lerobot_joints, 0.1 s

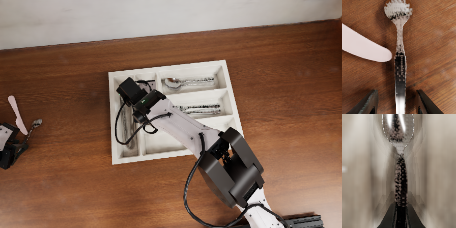R joints 38 136 106 -44 12 36, 431 45 21, 34 0 -94, 1 -100 0, 9. L joints 45 125 84 -39 30 75, 360 494 14, 44 -26 -86, -52 -85 -1, 36. Camera 162 9 756, 32 -5 -95, -11 -99 1
{"right_j1.pos": 38.4, "right_j2.pos": 135.8, "right_j3.pos": 105.9, "right_j4.pos": -43.7, "right_j5.pos": 12.3, "right_j6.pos": 35.5, "right_grip.pos": 10, "left_j1.pos": 44.7, "left_j2.pos": 124.8, "left_j3.pos": 83.5, "left_j4.pos": -39.2, "left_j5.pos": 29.9, "left_j6.pos": 75.0, "left_grip.pos": 38}

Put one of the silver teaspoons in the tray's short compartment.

{"right_j1.pos": 38.5, "right_j2.pos": 136.0, "right_j3.pos": 106.1, "right_j4.pos": -43.9, "right_j5.pos": 12.4, "right_j6.pos": 36.1, "right_grip.pos": 26, "left_j1.pos": 44.7, "left_j2.pos": 124.8, "left_j3.pos": 83.5, "left_j4.pos": -39.1, "left_j5.pos": 30.1, "left_j6.pos": 75.0, "left_grip.pos": 0}
